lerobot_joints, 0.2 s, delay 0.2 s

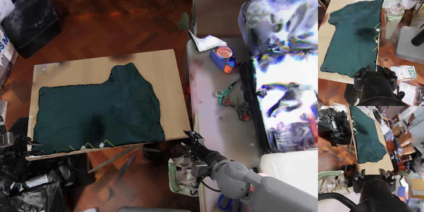R joints -126 -20 83 133 33 -33 -9, 456 -99 171, 62 43 -66, 74 -4 67, 53. L joints 119 -5 -83 -91 -19 10 72, 398 492 93, 24 -29 -93, -94 -32 -14, 25. Camera 159 -21 1074, 43 3 -90, 7 -100 0
{"right_j1.pos": -126.2, "right_j2.pos": -19.7, "right_j3.pos": 83.0, "right_j4.pos": 133.2, "right_j5.pos": 33.5, "right_j6.pos": -33.2, "right_j7.pos": -8.6, "right_grip.pos": 60, "left_j1.pos": 118.6, "left_j2.pos": -5.2, "left_j3.pos": -83.3, "left_j4.pos": -91.3, "left_j5.pos": -19.3, "left_j6.pos": 9.7, "left_j7.pos": 72.1, "left_grip.pos": 29}

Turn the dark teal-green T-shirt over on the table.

{"right_j1.pos": -130.2, "right_j2.pos": -30.1, "right_j3.pos": 84.9, "right_j4.pos": 130.1, "right_j5.pos": 35.1, "right_j6.pos": -32.5, "right_j7.pos": -5.0, "right_grip.pos": 59, "left_j1.pos": 120.3, "left_j2.pos": -1.0, "left_j3.pos": -81.7, "left_j4.pos": -91.6, "left_j5.pos": -15.5, "left_j6.pos": 10.8, "left_j7.pos": 72.4, "left_grip.pos": 28}
